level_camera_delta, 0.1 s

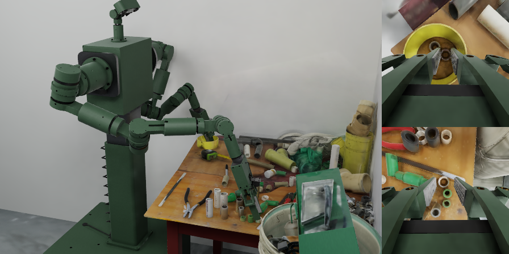R 241 834 1374, 35 93 -9, -25 0 -97, 39. L 104 853 2102, 34 91 23, 57 0 -82, 22. Camera 871, 0 34 94, 100 0 0

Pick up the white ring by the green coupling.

R505507500501498500502 L500500500500500500494
